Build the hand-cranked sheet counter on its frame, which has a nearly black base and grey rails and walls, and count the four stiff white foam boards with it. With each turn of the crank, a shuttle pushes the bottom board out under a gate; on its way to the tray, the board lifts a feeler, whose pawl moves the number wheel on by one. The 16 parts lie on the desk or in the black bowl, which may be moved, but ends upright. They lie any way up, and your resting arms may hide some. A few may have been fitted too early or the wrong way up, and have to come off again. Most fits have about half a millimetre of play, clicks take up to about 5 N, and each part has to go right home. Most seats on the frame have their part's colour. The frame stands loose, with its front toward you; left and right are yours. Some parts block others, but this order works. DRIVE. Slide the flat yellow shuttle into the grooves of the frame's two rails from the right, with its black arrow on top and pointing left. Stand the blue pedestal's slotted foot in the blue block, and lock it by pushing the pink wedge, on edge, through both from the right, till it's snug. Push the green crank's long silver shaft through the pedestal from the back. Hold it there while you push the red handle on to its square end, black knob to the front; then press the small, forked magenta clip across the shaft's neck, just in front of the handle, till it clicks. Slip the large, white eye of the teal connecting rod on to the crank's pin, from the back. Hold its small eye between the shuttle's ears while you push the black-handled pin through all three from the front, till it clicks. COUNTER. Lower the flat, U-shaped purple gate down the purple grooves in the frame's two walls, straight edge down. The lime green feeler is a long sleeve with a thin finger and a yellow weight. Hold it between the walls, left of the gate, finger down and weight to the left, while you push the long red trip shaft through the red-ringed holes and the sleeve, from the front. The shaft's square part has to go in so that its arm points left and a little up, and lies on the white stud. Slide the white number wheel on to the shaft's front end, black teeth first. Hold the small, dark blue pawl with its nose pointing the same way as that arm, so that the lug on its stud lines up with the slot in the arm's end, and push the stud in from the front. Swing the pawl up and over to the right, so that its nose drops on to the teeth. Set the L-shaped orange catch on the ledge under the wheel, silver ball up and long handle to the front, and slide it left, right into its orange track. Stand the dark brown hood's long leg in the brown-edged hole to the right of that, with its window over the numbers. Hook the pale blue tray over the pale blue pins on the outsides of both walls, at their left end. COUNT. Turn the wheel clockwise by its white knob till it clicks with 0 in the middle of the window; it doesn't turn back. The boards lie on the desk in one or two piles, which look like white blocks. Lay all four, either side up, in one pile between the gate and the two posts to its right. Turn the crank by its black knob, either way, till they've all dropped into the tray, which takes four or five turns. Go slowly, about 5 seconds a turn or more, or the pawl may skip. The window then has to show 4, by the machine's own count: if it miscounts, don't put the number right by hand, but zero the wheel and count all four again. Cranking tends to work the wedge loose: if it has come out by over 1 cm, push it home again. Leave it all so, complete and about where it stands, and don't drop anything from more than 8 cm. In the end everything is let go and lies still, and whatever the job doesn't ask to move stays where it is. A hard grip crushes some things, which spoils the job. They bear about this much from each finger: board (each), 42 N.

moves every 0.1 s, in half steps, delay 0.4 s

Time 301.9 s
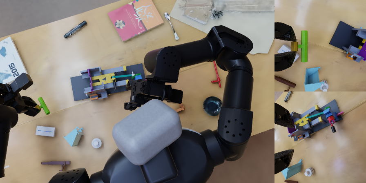C581 R485789291462592504487499401054e575742319 L392815282534594492553474419024e386744206

L511496510
hold
hold
hold
hold
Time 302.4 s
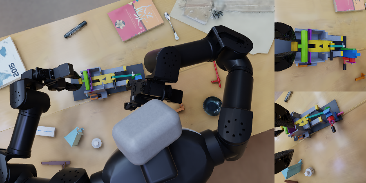C581 R485789291462592504487499401054e575742319 L435820312550586510519500402024e396761220

L500502500
L498504499497502501490
L499508497
L502512501
L502512501
L503510499
L503508499
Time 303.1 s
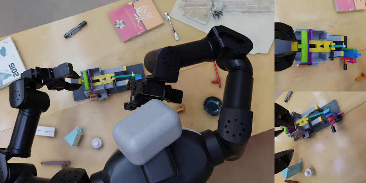C581 R485789291462592504487499401054e575742319 L435821312550586509519499402024e396761221

L503510499
L503510497
L503510497
L503512497
L503514497
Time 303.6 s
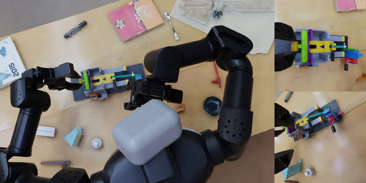C581 R485789291462592504487499401054e575742319 L435822313550586509519499402024e397761221

L502512494
L502512494
L502512494
L502512494
L502512494
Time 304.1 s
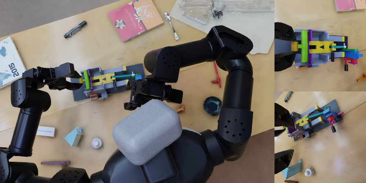C581 R485789291462592504487499401054e575742319 L435823313550586509518500402024e397761221

L502512494
L502512494
L502512494
L502512494
L502512494
L502512494
L502512494
L502512494
L501508490
L500504487
L498504489
L496506492
L497506497
L498504499
L500502500
L504500501
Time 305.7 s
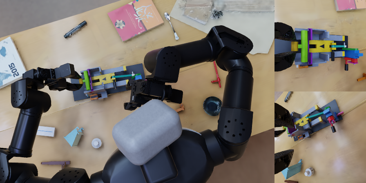C581 R485789291462592504487499401054e575742319 L435823313550586509518500402024e397761221

L504500501
L504500499
L504500499
L505500498
L504500495
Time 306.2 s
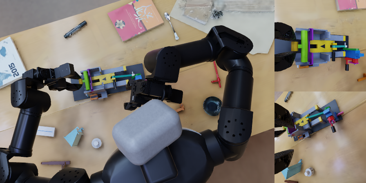C581 R485789291462592504487499401054e575742319 L435824313550586509519499402024e397761221

L500502494
L495504496
L494502498
L496502499
hold
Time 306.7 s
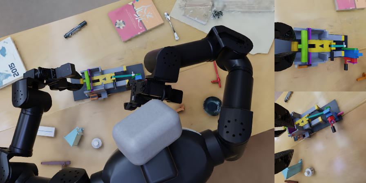C581 R485789291462592504487499401054e575742319 L436823312550586509518499402024e397762221

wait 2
L498502499
L500504500
L500506500
L502506501
L502504501
hold
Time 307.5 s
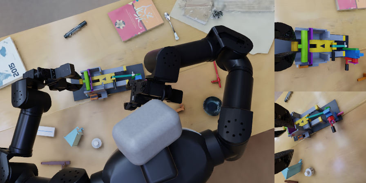C581 R485789291462592504487499401054e575742319 L435824312550586509519499402024e397762221

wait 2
L502508501
L504514501
L504516499
L503516499
L503512499
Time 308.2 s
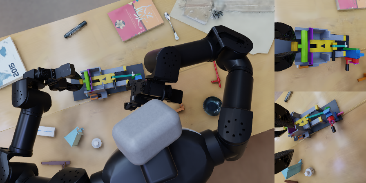C581 R485789291462592504487499401054e575742319 L435824312550586509519499402024e397762221

L503508499
L502506501
L500506500
L500506500
hold
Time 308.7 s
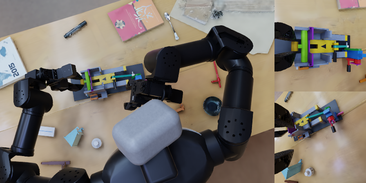C581 R485789291462592504487499401054e575742319 L436827313550586509518499402024e398763222

hold
hold
hold
R510514514497510497500e512506496
R540552550486532487500e546522482
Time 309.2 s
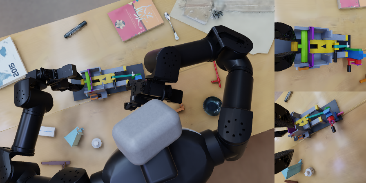C581 R485789291462592504487499401054e577742318 L436828313550586508518499402024e398763222

R594604589473562474500e587536462
R664654609465586460500e622538440
R740684601463600447500e639526421
R663616549478560465500e583512448
R698608526481558462500e580496445
R790622519478578446500e601478427
R723586509485552457500e571480448
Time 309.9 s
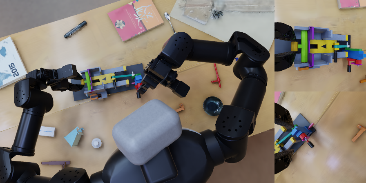C581 R510813310484599499440490421054e593747310 L436828313550586509518499402024e398763222

R696552483490542463500e553476457
R717540477491546459500e554466455
R696526478491536463500e544468464
R572508487496514486500e515488486
R512502496
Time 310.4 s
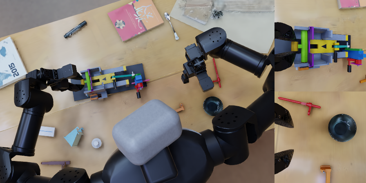C581 R565839317517597484407510464054e615745296 L436828313550586509519499402024e398763222

hold
hold
hold
R501506496500500500465
R501512496499500502465
